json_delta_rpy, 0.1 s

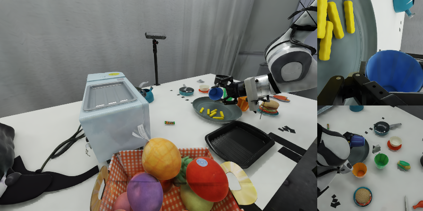R 647 -68 99, 87 24 -43, 43 6 90, 72. Camera 404 517 361, 68 -53 -51, -63 -78 -2

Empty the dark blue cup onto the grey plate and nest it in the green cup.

{"arm": {"position": {"x": -0.3, "y": -3.4, "z": 12.9}, "rotation": {"roll": 8.8, "pitch": 3.8, "yaw": -2.1}, "grip": 0.38}}
